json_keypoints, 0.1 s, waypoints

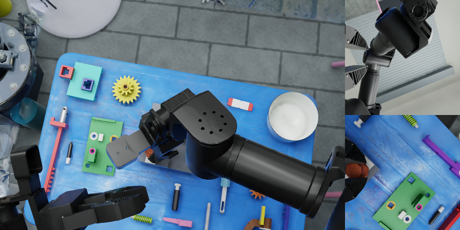R 308 51 60, -16 21 -96, 83 56 -1, 23. L 192 53 334, 19 -95 25, -39 16 91, 26. Camera 172 0 1089, 21 0 -98, 1 -100 0
{"right": {"points": [327.0, 25.2, 175.6, 290.4, 38.6, 60.1, 325.8, 62.7, 59.6]}, "left": {"points": [169.7, 167.6, 304.1, 183.3, 57.1, 354.6, 201.4, 49.8, 312.5]}}

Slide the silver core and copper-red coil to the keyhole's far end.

{"right": {"points": [336.6, 22.4, 176.0, 311.6, 42.0, 59.8, 328.2, 53.0, 59.8]}, "left": {"points": [169.6, 168.3, 303.2, 182.9, 57.9, 353.9, 201.0, 50.5, 311.4]}}
